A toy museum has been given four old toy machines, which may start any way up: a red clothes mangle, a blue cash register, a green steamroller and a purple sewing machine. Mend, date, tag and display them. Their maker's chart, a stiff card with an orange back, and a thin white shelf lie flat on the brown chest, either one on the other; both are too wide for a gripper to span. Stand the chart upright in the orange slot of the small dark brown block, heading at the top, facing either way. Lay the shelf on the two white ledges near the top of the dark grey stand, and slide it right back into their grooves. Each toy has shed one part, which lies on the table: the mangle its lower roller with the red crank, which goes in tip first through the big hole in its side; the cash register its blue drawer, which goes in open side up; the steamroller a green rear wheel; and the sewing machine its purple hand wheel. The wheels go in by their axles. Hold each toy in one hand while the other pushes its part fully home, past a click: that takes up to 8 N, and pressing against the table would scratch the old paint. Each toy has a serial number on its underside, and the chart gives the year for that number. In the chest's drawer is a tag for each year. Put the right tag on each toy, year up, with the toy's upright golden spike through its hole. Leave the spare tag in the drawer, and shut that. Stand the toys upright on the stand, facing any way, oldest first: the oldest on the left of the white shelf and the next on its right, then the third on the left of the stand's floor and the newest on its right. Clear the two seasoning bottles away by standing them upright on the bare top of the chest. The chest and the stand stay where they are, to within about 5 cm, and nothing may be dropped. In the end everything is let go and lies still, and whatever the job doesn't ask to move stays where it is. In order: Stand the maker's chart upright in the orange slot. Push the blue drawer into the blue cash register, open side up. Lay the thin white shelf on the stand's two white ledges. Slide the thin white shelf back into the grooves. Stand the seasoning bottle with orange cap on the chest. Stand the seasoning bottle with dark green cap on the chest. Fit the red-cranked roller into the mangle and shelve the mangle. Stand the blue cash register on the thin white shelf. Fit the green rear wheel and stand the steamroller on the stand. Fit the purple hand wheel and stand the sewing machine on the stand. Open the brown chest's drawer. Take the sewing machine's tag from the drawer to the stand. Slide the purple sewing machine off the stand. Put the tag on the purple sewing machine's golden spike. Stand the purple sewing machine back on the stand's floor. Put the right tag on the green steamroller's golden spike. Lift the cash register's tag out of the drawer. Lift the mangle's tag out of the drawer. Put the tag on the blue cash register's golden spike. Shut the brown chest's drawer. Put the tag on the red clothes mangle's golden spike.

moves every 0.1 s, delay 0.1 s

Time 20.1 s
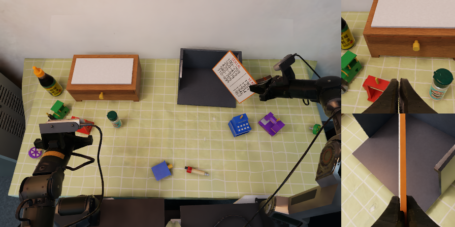C566 R570674352438566542572527564004 L429657312491556582600506507000

R498504498
R498504498
R498503498
R499502499
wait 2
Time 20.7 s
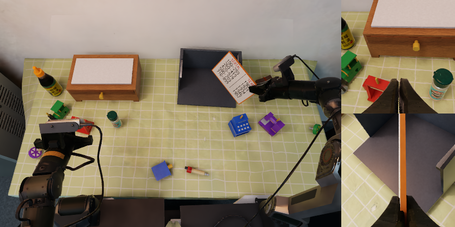C566 R570675351438566542572528563004 L429657312491556582600506507000

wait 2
R509492503500504502496
R519484507501507504496
R528476510502510506496
R531469511503511507496
R531468509504510507496
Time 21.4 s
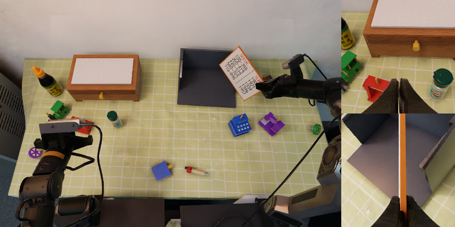C566 R577671354439563548576530557004 L429657312491556582600506507000

R531468507504510506496
R532470505503510504496
R534473505502510503496
R533490505499508497496
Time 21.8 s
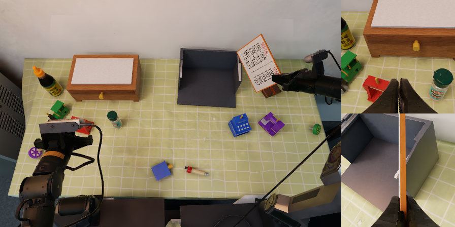C566 R588663356443558557581533548004 L429657312491556582600506507000

R531506506496506491496
R528524506492504486496
R528533507490504482496
R529536508491503479496
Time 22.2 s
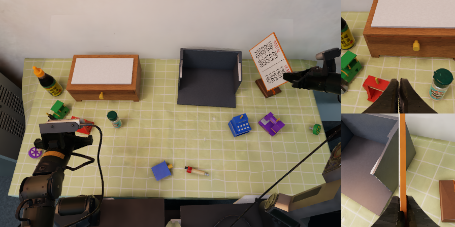C566 R598666358451565558587528541004 L429657312491556582600506507000

R528532509493502479496
R520522508495501485496
R518517508497501487496
R516514508498500487496
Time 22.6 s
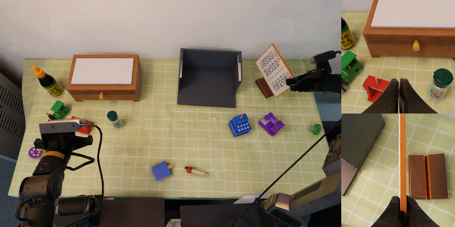C566 R605677359465578552591516538004 L429657312491556582600506507000

R516513508498500487496
R515511507499500489496
R511506506499501492496
R508505505500501494496
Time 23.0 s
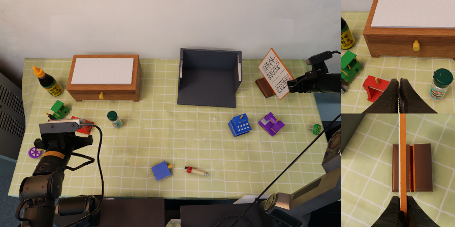C566 R609682360473583549592507538004 L429657312491556582600506507000

R505504505501501496496
R505505504501500497496
R504507503501500497496
R502508502
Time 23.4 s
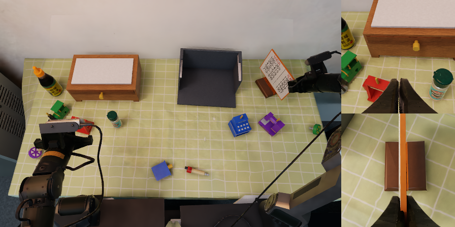C566 R611684361476584549593505538004 L429657312491556582600506507000

R502507502
R501504502
R501501502
R501499502
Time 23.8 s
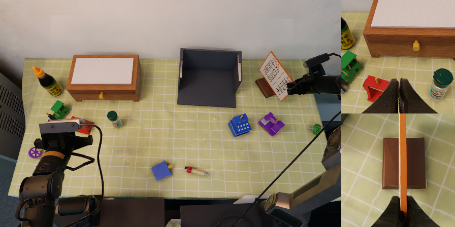C566 R611687361477584549592504538004 L429657312491556582600506507000

R501499502
R501499503
R501498503
R501499502
R500498501
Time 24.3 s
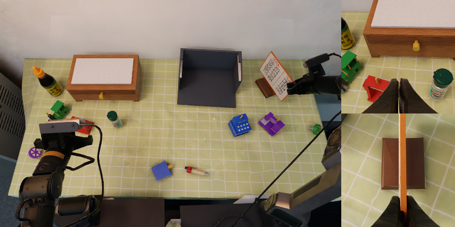C566 R611687361477584549593503538004 L429657312491556582600506507000

R500498501
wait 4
R500502502500500499496
R500504503500500498496
R500505503
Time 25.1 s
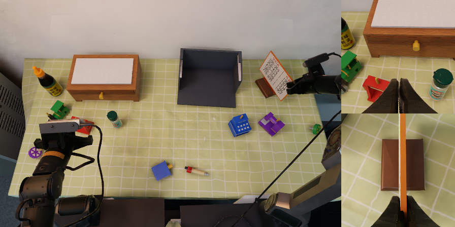C566 R611687362478584550593502538004 L429657312491556582600506507000

R500507502500500498496
R500509501
R500508500
R500507499
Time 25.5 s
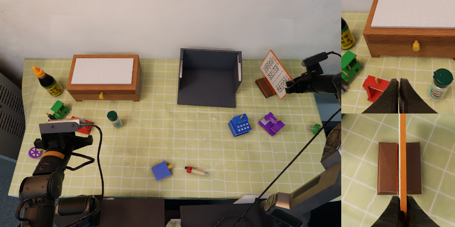C566 R611687363480584551593500537004 L429657312491556582600506507000

R499506498
R499505498
R499505498
R499505498
R499504498
R500503498
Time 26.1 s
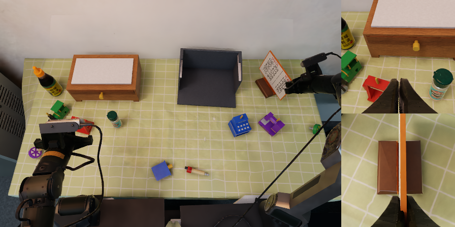C566 R611688363479584550593500537004 L429657312491556582600506507000

hold
hold
hold
hold
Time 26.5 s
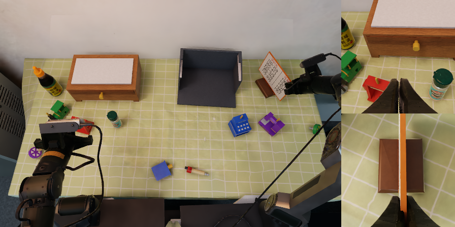C566 R611689363479584550593500538004 L429657312491556582600506507000

R500503500
R500506500
R500508500
R500509501
R499506501
R499506501
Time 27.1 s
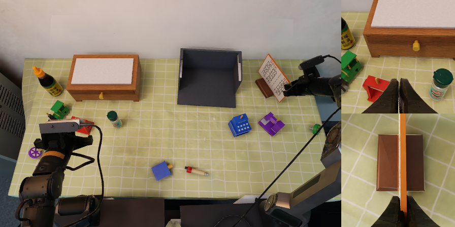C566 R611692362480585549592500538004 L429657312491556582600506507000

R499506501
R499504501
R499505501
R499506501
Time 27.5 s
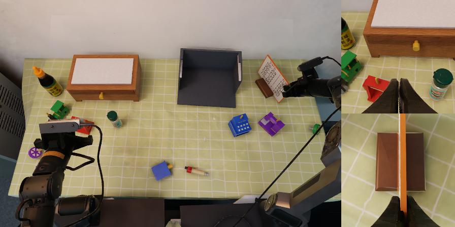C566 R611693363480584550592500538004 L429657312491556582600506507000

R499505501
R499505500
R499505500
R499505500
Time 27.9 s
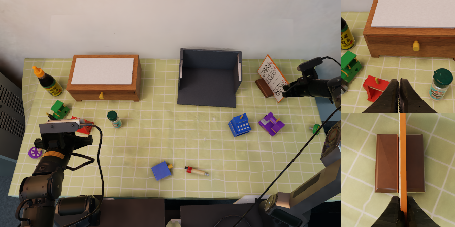C566 R611693363480584550592499538004 L429657312491556582600506507000

R499505500
R499505500
R499505500
R499504499
R499504499
R500504499499501500520
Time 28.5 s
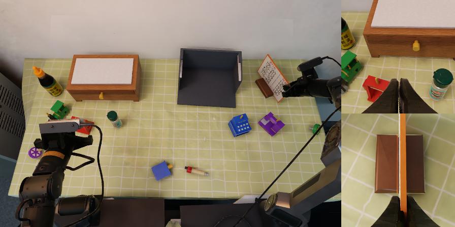C566 R611693363480584551593500538004 L429657312491556582600506507000

R500504499499501500520
R499503499499501501515
R499496500
R500493501
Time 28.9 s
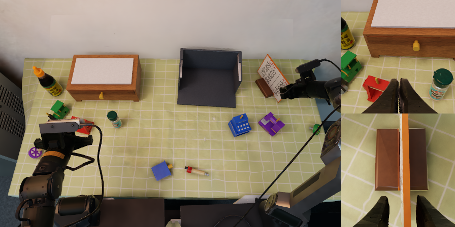C566 R611696362480585549593501537023 L429657312491556582600506507000

R500494501
R500494501
R500494501
R500494501
R500495501
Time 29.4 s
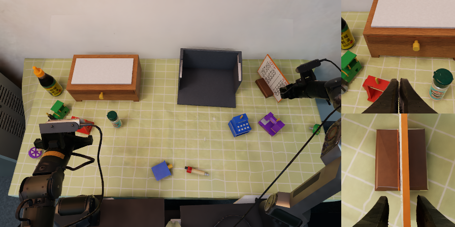C566 R611696363480585549593501537023 L429657312491556582600506507000

R500497501
hold
hold
hold
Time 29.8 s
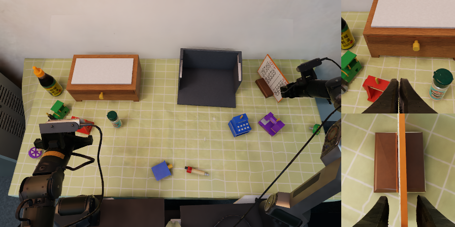C566 R611695363480584550593500537023 L429657312491556582600506507000

hold
R502491494 L511507500495505499540
R505481488 L522513501490509498540
R504473483 L530519500486513499540
R504471480500501498500 L532522497483513500540
R497472478499502498500 L532523494482513503534
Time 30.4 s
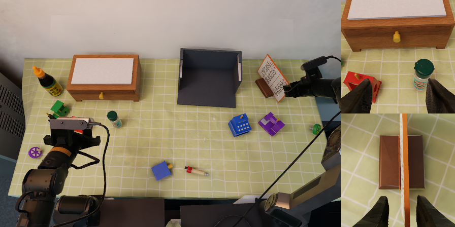C566 R611688360480583551593500537023 L437661312502564577600503495052

R490475476498504498500 L532523492482513504518
R484479474498505498500 L530522489483513506505
R481481474499506498500 L529521488484513508500
R479483474500506498500 L529520486485513511500
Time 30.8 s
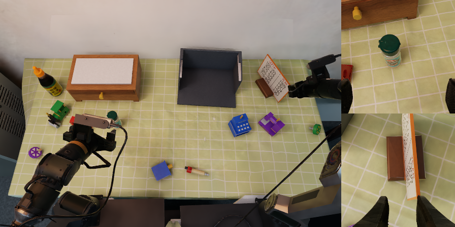C566 R608677354484583553595498532023 L449668310511578562597504477078

R479483474500507498500 L528519485486513512500
R481484474501508497500 L527517484488512514500
R483484474502508497500 L526516483490512515500
R484485473504508497500 L526515484491512516500
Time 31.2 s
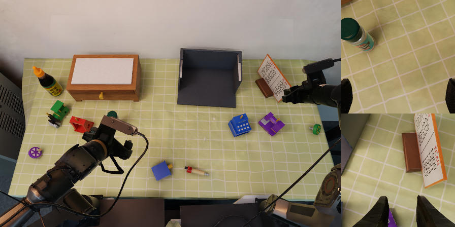C566 R600670345489583554596496526023 L460674305511587547591511459078

R484486472505509498500 L525514486491513516500
R485487471506509498500 L524514488490513515500
R486487471507509499500 L523515489488513515500
R488489470508509499500 L523517489487513514500
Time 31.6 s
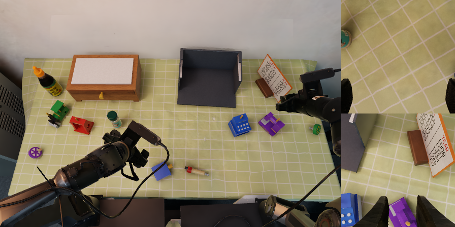C566 R593664335495580559598494517023 L470679300502593537581520444078

R488490469509509500500 L523519488485514513500
R490492468511510501500 L523520487484514512500
R491493468512510502500 L523521486484515511500
R492496468513509503500 L523523484483515510500
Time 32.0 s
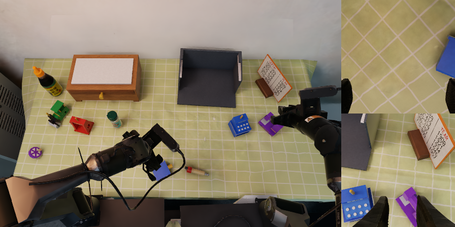C566 R587659324500574568600494507023 L480685298495597522568520429078

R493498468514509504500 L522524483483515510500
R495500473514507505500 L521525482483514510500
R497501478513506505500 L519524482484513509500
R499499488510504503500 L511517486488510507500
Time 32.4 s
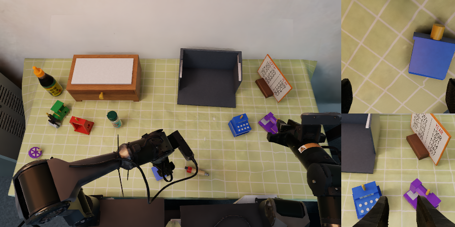C566 R584658312503563578600499497023 L489694293488599506554512417078

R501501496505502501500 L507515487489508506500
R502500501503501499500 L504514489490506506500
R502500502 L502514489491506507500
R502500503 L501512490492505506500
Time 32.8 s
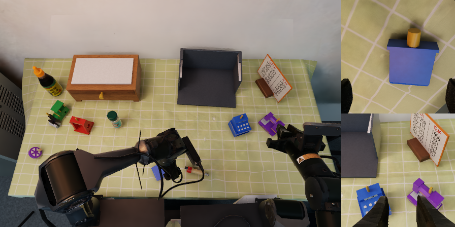C566 R584658309504558581600502494023 L494700290483599497546505411078

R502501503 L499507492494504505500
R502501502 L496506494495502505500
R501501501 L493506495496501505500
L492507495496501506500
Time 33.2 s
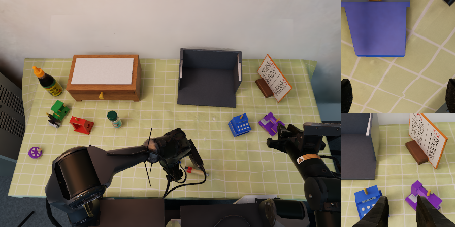C566 R584658310504557582600501494023 L495703289480598492543502410078

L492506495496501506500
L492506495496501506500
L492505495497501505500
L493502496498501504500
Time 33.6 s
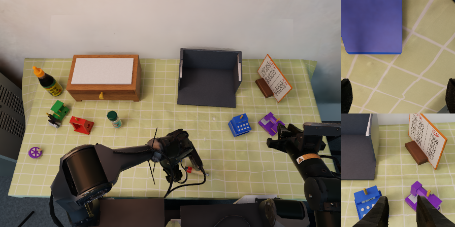C566 R584658310504557582600501494023 L494706288476597490543502410078

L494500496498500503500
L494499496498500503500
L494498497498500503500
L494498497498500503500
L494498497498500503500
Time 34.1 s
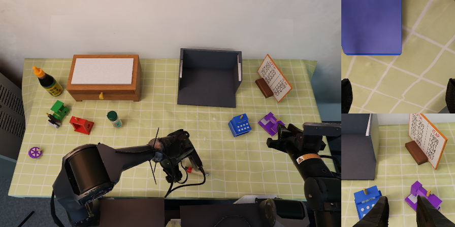C566 R584658310504557582600501494023 L494707288475596490543502410078

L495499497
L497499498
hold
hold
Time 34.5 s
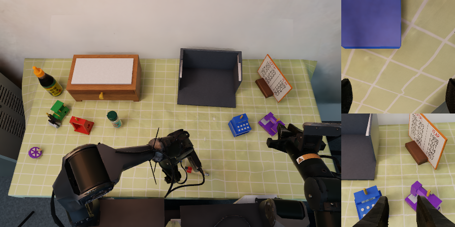C566 R584658310504557582600501494023 L492706287473595488543501410078

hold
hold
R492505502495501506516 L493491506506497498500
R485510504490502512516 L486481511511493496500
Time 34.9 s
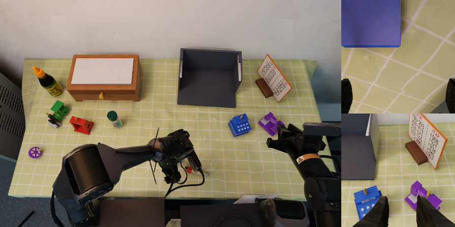C566 R584658310504557582600501494027 L492706287472595488543501410078

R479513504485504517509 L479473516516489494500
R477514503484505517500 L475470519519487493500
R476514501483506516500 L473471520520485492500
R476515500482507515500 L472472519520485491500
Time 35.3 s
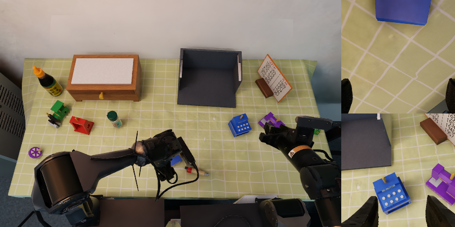C566 R577663312496569573598517490039 L486698290479598500552511415078

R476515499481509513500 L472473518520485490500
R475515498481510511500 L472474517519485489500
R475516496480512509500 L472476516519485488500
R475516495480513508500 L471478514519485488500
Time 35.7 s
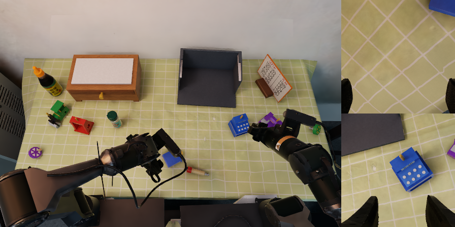C566 R569668312490581558593528477039 L477689295487598516567521428078

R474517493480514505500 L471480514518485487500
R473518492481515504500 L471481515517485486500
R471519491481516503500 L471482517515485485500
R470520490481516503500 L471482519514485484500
